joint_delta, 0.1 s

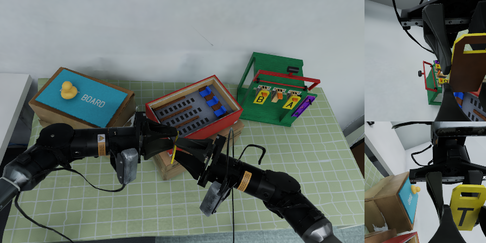R joints 25 63 -36 -69 -48 -11, 222 -35 363, 39 92 -2, 32 -12 94, 33. L joints -24 78 -56 87 -53 3, 252 -14 356, 19 -97 -16, -27 11 -96, 33. Camera 5 2 849, 51 -7 -86, 1 -100 9

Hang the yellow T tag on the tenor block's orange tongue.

R501500499501501499493 L500502500501495502515
